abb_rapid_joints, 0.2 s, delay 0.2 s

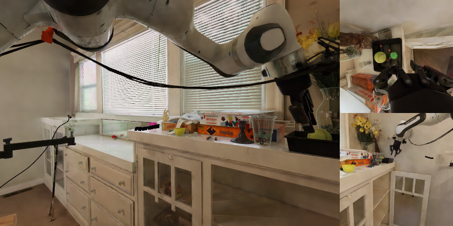R joints -17 44 -6 -63 2 135 -113, 808 -322 93, 39 -20 -90, -92 -9 -38, 45. Camera 199 -448 152, 62 79 -4, 79 -62 -1
MoveAbsJ [-17.4,44.4,-5.9,-62.8,1.9,134.6,-113.5], vmax, fine, tool0;
g_MoveTo 44.6;

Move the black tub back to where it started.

MoveAbsJ [-16.7,42.0,-6.3,-67.7,1.2,137.7,-113.4], vmax, fine, tool0;
